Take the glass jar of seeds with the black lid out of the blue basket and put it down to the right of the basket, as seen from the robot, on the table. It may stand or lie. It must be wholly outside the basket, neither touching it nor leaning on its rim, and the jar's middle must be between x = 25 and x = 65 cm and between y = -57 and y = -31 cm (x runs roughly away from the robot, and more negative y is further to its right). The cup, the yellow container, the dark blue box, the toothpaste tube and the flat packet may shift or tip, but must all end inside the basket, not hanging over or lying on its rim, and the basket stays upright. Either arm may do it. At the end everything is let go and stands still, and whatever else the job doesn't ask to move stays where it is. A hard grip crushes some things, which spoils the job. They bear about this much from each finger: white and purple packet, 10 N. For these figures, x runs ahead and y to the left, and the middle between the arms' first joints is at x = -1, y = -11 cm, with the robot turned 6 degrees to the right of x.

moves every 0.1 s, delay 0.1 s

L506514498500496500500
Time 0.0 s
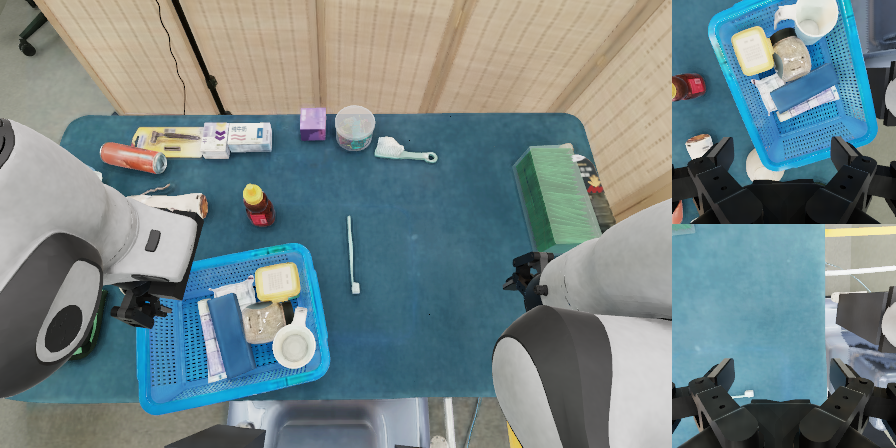C568 R563637268500600498493498400085e553549152 L442633283500600502487502401085e428550163

L511527495499492500500
L511528495499492500500
L516538493499491499500
L519543492499489499500
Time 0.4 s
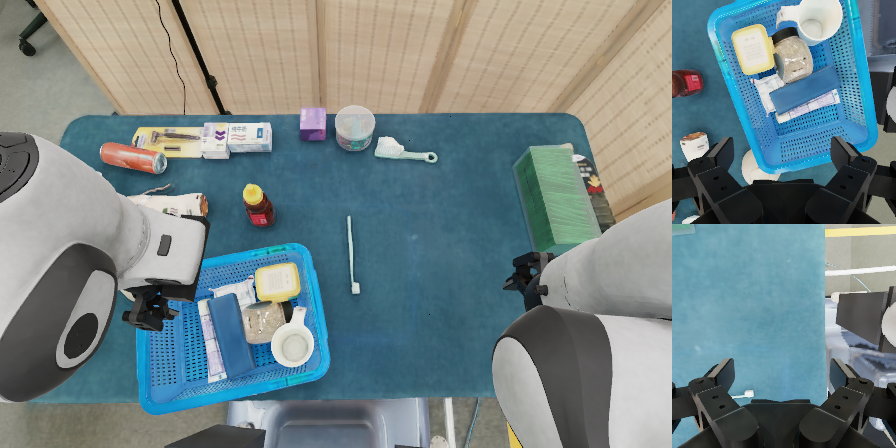C568 R563637268500600498493498400085e553549152 L443637282499600503492503400085e429550163

L521547492498487498500
L522551491498486498500
L523553491497486498500
L522551492497487499500
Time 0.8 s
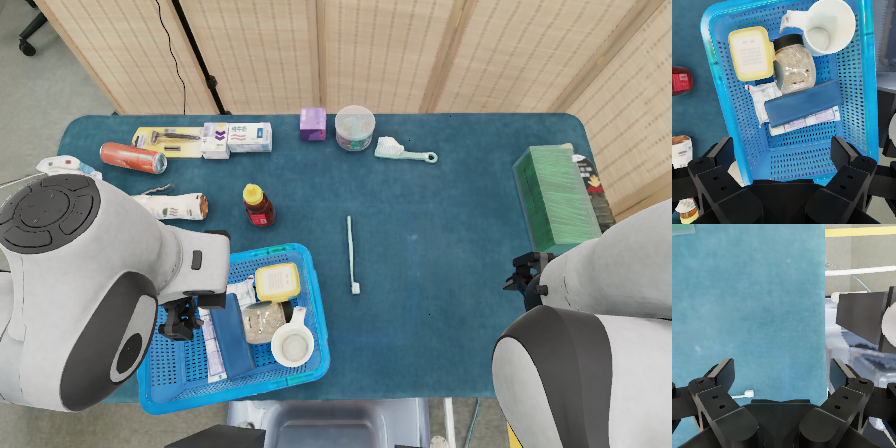C568 R563637268500600498493498400085e553549152 L448648280499600503504503400085e430550165

L523551491497487499500
L522549492498487498500
L521545492498488498500
L517538492498490498500
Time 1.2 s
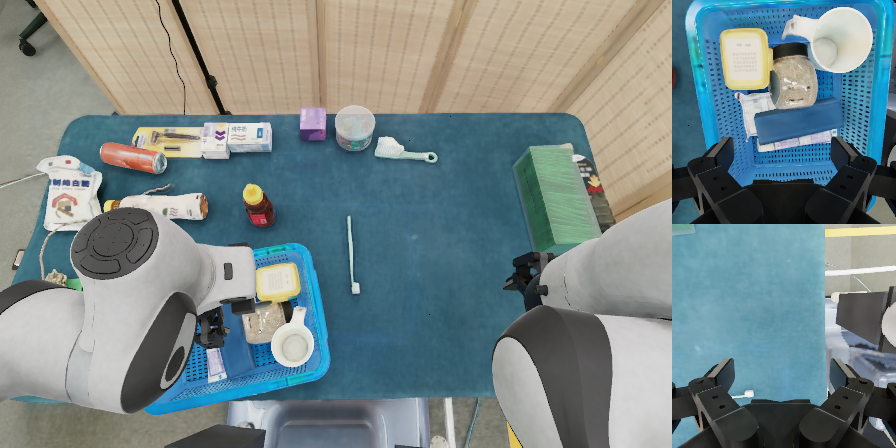C568 R563637268500600498493498400085e553549152 L453661278499600502516502401085e432547170

L515533493498493499500
L514528494498495499500
L513524494498497499500
L512522494498497498500
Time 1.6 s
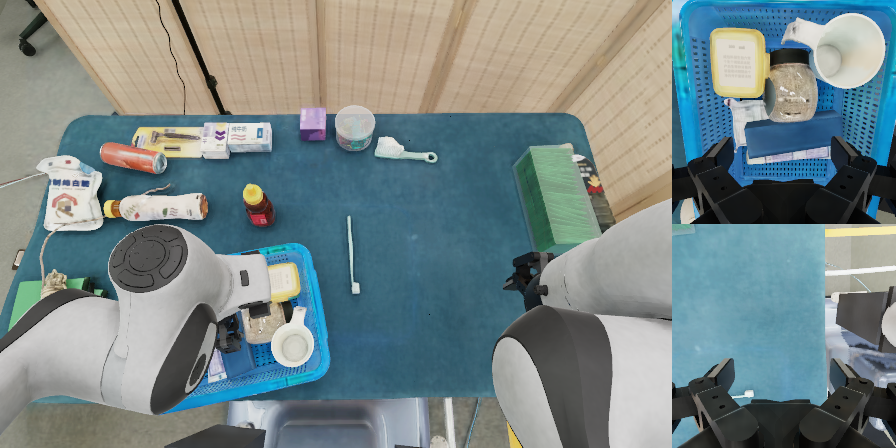C568 R563637268500600498493498400085e553549152 L456668277499600502522502402085e434545176

L511520495498498498500
L510519495499498498500
L510519494
L510519494
